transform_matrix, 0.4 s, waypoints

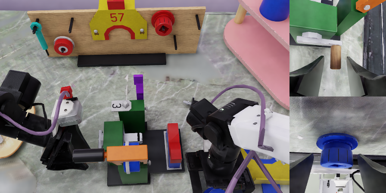R 129 -171 31, -26 -1 -97, 7 -100 -1, 81. L 205 131 108, -12 -87 -48, -94 -5 33, 44. Camera 5 -10 706, 51 1 -86, 1 -100 -1
right matrix: 0.964 0.068 -0.258 0.129 0.068 -0.998 -0.009 -0.171 -0.258 -0.009 -0.966 0.031; gripper: 0.081
left matrix: 0.314 -0.941 -0.124 0.205 -0.489 -0.048 -0.871 0.131 0.814 0.334 -0.476 0.108; gripper: 0.044

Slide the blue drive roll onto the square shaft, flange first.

right matrix: 0.965 0.070 -0.255 0.130 0.069 -0.998 -0.014 -0.172 -0.255 -0.004 -0.967 0.030; gripper: 0.078
left matrix: 0.313 -0.942 -0.124 0.205 -0.489 -0.048 -0.871 0.131 0.814 0.333 -0.476 0.108
